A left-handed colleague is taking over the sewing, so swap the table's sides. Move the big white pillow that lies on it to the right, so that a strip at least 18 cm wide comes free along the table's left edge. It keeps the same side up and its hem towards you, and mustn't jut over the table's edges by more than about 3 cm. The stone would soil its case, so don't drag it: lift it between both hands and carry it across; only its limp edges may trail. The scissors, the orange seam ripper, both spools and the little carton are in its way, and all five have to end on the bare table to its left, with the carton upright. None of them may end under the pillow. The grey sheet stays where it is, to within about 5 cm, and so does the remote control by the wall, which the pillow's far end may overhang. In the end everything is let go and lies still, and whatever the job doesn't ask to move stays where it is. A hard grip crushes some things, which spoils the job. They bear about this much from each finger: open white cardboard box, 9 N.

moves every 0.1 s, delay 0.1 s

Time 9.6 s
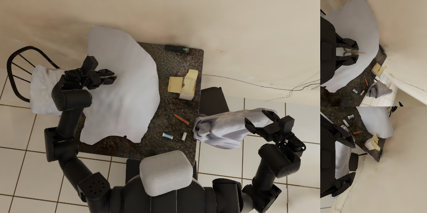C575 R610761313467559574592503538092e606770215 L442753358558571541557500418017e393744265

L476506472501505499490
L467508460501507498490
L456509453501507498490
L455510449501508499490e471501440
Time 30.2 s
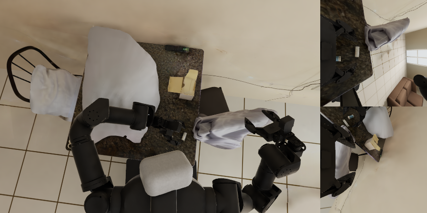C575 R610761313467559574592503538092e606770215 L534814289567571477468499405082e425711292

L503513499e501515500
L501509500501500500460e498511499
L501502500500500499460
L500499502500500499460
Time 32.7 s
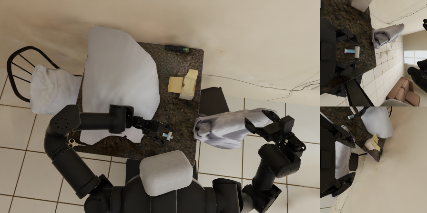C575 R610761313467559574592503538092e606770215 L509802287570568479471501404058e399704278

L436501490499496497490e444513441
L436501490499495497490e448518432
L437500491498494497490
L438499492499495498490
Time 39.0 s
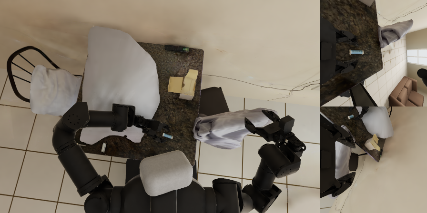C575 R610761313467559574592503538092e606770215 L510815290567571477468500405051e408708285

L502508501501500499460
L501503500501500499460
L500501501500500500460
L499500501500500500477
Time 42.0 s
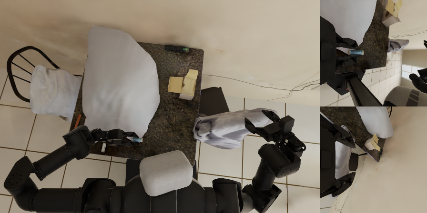C575 R610761313467559574592503538092e606770215 L468803283575566500500499400019e370722223

L446496495501484499490
L435499494500481499490
L434499493501482500490
L432502491500481501490
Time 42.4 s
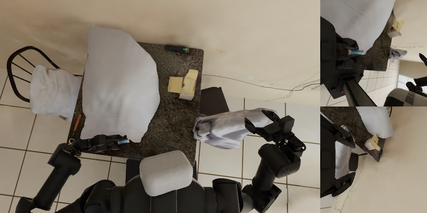C575 R610761313467559574592503538092e606770215 L447801281575564516521500402019e378736190

L432502490500482501490e531505455
L432502488498483504490e527503464
L432502488497482506490
L447516490497486506490
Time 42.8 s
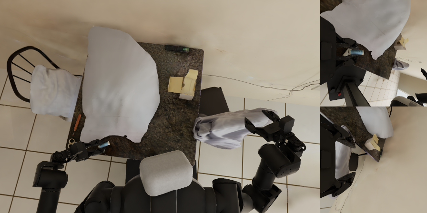C575 R610761313467559574592503538092e606770215 L421802276567566533544500410019e389737173

L461533491498490505490
L482534494498495502490
L496530497
L501521500e501512505
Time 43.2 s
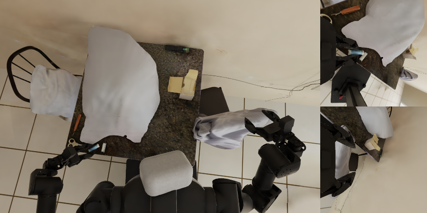C575 R610761313467559574592503538092e606770215 L407812274559571539555500416019e392738170

L501517499e502511504
L501509500500500499514
L500504500500500500509
L500502500500500500507
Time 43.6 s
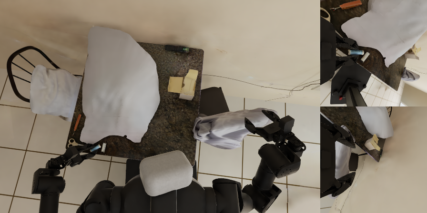C575 R610761313467559574592503538092e606770215 L408817274559571538555500416023e392741171

hold
hold
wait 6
R492503503501502500500 L500491500
R484505505502504500500 L500483500
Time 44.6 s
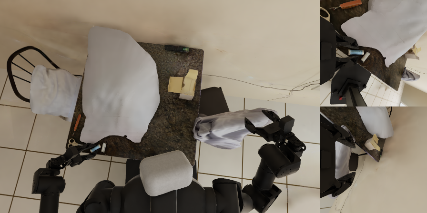C575 R610761313468559574593503537092e605771215 L408817274559571538555500416027e392740171

R464510510505506501500 L496466504
R451514514507509500500 L492454507
R437517516508509501500e437533503 L476459524503498499490
R433517517508509501500 L463471538504496497490
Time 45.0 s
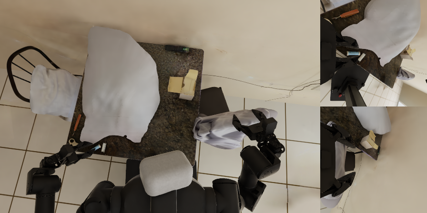C575 R598766318479554582597500524092e591779215 L405804276560570539555499417026e391738172

R429518518508509503500 L454481544504495497484
R429519517508509502500 L453484545504495497489e481514540
R429522516508510503500 L454485546504495496485e481513543
R431523515509513502500e485488436 L457485547504495495490
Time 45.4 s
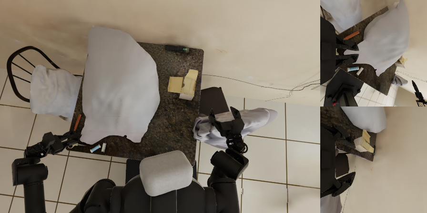C575 R574773326491544589599498511092e563787210 L388796293561564546560500420008e383741185

R424533514509516503500e487485437 L461490550503495496500
R415545512509518505500e485485446 L465495553503495496500
R414562507506518507500e485487459 L475502554507503507500
R416574501503516507500e487492478 L482508554511510519500
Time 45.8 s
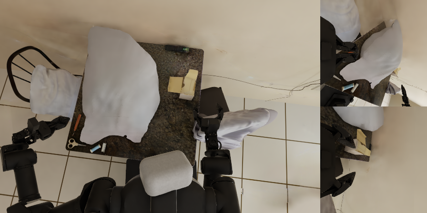C575 R557779334506532595600495495092e559784197 L373793314561559554564503424000e376741204

R433576503499510505500e492500500 L493514555512513525500e494493549
R455566510497503502500 L499519555512514526500e499498549
R487533518 L506519553511514524500
R496521517e512507523 L506519550510513523500
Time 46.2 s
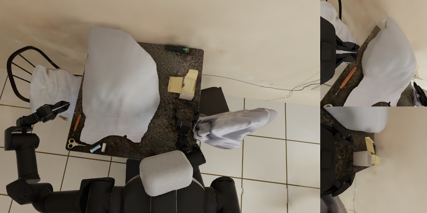C575 R536804337517531593598501482092e556784195 L370799337548568555542538417000e374740224

R502508511e520505518 L507513538508509515500
R501501505 L507507527506506508500
R498499501 L503502513503503504500
Re506501504 L502500505
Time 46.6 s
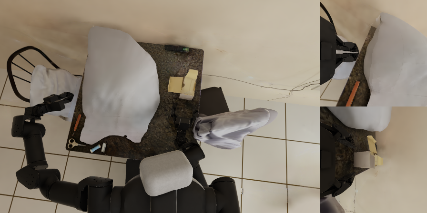C575 R536807340518531593598500481092e560785201 L371804350540572557522553418000e377744236

Re506501503
hold
hold
hold
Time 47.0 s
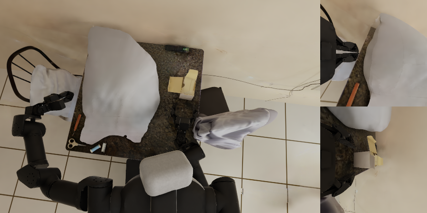C575 R536807341518531593598500481092e561786201 L371803351539572557522553418000e378744237

hold
hold
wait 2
R502501508
R503502516
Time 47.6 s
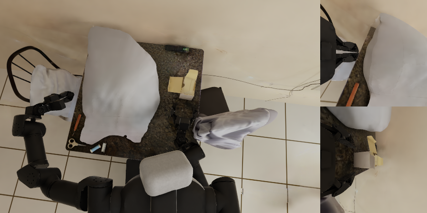C575 R536808341518531593598500481092e561786202 L371804351540572557522553418000e378744237

R505502523e510504527
R505502526e514503532
R505499527
R504499525
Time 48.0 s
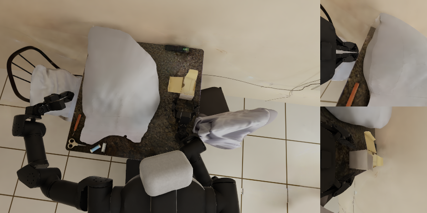C575 R538809350518531593598500481092e564787211 L371804351540572557522553418000e378744237

R504500521e511500525
R504500519e515499525
R503498512500500498483
R500499504500500499483
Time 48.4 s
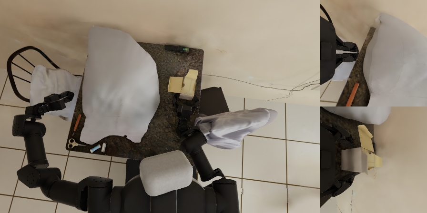C575 R539809358518531593598500481091e567787220 L371804351540572557522553418000e378744237

R499500500500500500486
R500500500500500500494
hold
hold
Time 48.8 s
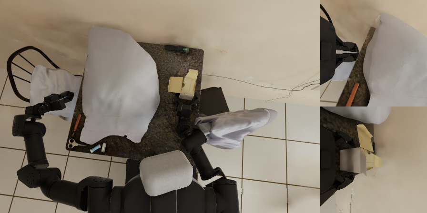C575 R539809358518531593598500481078e568787221 L371804351540572557522553418000e378744237

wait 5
R499494497
R499488495
R499477492e515498502
R499471489e519497503
R497471492
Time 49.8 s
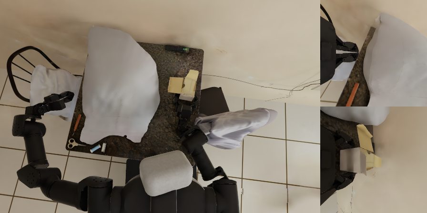C575 R539803355519532593598500480078e570786221 L371804351540572557522553418000e378744237

R497478494
R499490497
R500497499e507499502
Re507499502
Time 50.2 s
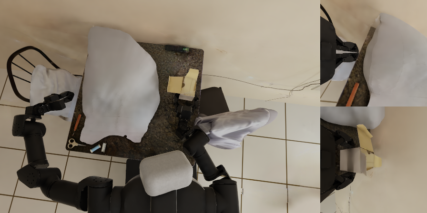C575 R538796353518531593598500481078e572786221 L371804351540572557522553418000e378744237

hold
hold
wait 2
R498498492500495500500
R495496483500489500500
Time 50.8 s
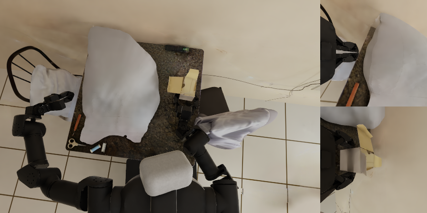C575 R538796353517531594598500482078e576785221 L371804351540572557522553418000e378744237

R491493465500479500500
R487491451500472500500
R486490441500468499500
R484490437500465499500
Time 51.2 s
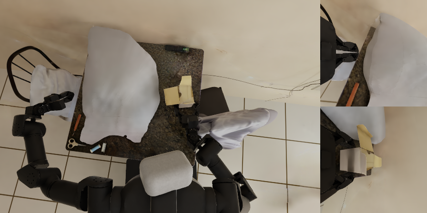C575 R532792338484530594599501516078e596776211 L371804351540572557522553418000e378744237

R487491436500464498500
R489493437499465498500e550434478
R494498437499466498500e537437482
R500500437499468499500
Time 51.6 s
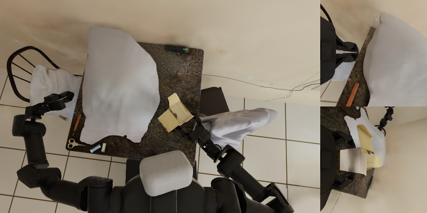C575 R525787312438529573576500564078e620751200 L371804351540572557522553418000e378744237

R510509435498473498500
R516512433499477498500
R523518434498479498500e493480462
R527518437498480498500e489488465
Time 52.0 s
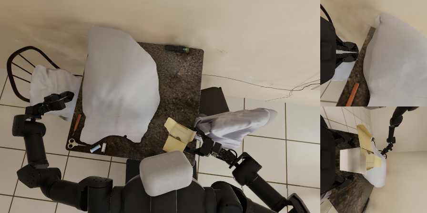C575 R527788285414529542544499590078e627733193 L371804351540572557522553418000e378744237

R526527450499485499500
R521537459499488499500
R511539476498493499500
R503535494
